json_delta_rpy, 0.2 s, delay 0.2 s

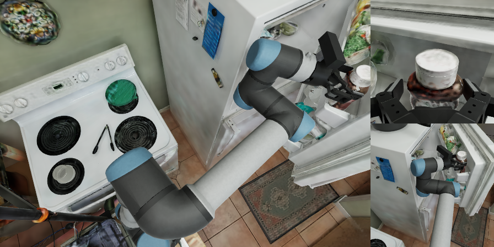R 706 -130 632, 57 -78 -26, -80 -60 5, 85. Camera 158 -15 1074, 31 28 -91, 68 -74 0

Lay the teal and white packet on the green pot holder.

{"arm": {"position": {"x": -13.4, "y": 15.4, "z": 4.8}, "rotation": {"roll": -0.2, "pitch": 0.2, "yaw": 2.2}, "grip": 1.00}}
